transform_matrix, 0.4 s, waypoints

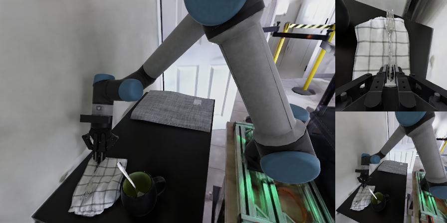R 593 203 68, -9 54 -84, 93 34 12, 13. Camera 205 523 533, 28 -79 -54, -95 -32 -3
matrix: -0.349 0.933 -0.089 0.593 0.772 0.340 0.536 0.203 0.530 0.119 -0.839 0.068; gripper: 0.013

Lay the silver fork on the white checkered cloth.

matrix: -0.349 0.933 -0.092 0.591 0.772 0.342 0.536 0.203 0.531 0.115 -0.839 0.063; gripper: 0.000
